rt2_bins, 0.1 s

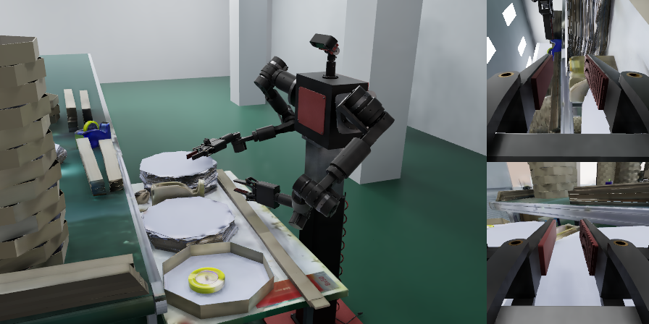R 464 -358 191, 82 57 -6, 57 -82 -6, 27. L 329 -69 135, 49 -87 -3, -2 3 -100, 36. Camera 929 1682 921, -32 -88 -34, -94 34 0

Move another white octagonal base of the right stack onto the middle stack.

0 141 111 126 125 131 128 172 126 107 127 127 127 126 147
